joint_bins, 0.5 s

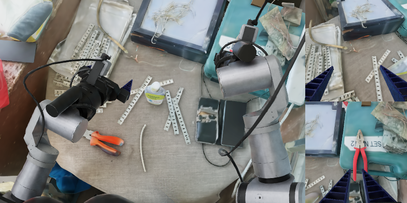R joints -63 -22 28 -71 -29 80 -60, 585 -100 197, 54 7 -84, 14 -99 0, 27. L joints 4 8 1 -119 14 54 96, 434 221 123, 80 -12 -59, -14 -99 2, 103. Camera 182 -12 1037, 23 10 -97, 40 -92 0

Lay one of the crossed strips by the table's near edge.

142 135 134 121 129 140 113 65 128 128 128 128 128 128 128 255
